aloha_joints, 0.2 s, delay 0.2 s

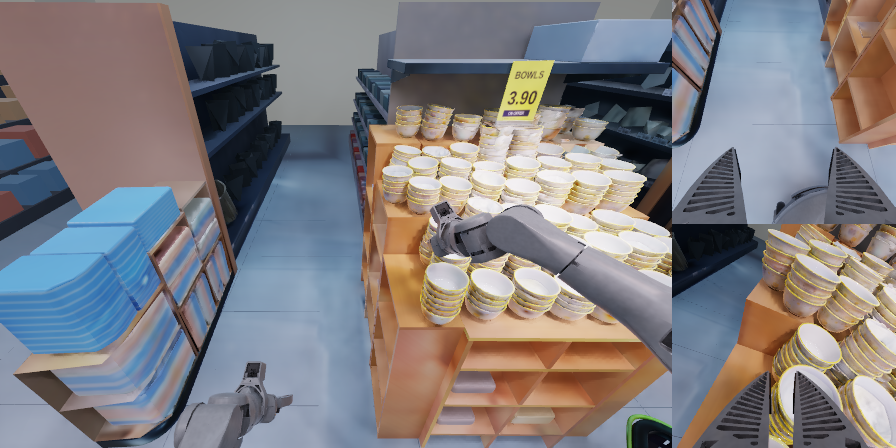R joints -12 -49 -41 -103 67 -55 -40, 738 -286 221, 79 -12 -61, 14 -92 37, 30. L joints 68 -1 0 -102 0 54 0, 437 220 -130, 49 -1 -87, 0 -100 2, 119. Base. Camera 55 23 723, 84 0 -55, 1 -100 0
[1.187, -0.013, 0.003, -1.775, -0.004, 0.943, 0.000, 1.00, -0.212, -0.862, -0.724, -1.804, 1.164, -0.964, -0.703, 0.25, 0.000, 0.000, 0.000]

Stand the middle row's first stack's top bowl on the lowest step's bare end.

[1.187, -0.013, 0.003, -1.775, -0.004, 0.943, 0.000, 0.99, -0.201, -0.838, -0.758, -1.747, 1.120, -0.934, -0.669, 0.26, 0.000, 0.000, 0.000]
